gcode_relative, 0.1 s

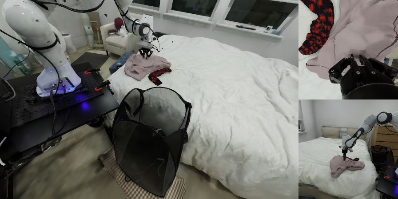R 664 71 144, 1 1 -100, -59 81 0, 25. Camera 46 -698 637, 47 48 -74, 78 -62 9

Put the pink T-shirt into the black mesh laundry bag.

G91 G1 X0.3 Y5.6 Z23.1 A0.0 B0.0 C0.0 S0.3
